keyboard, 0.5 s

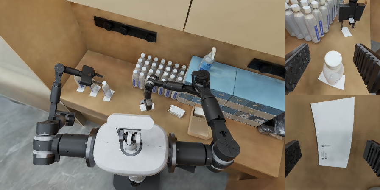R 51 1304 603, -1 100 -1, -17 1 99, 80. L -299 1099 712, 87 50 -1, -1 0 -100, 54. Camera 1346, 1 88 47, 100 -1 0

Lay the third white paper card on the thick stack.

R> d1 f7 w1 L> x1
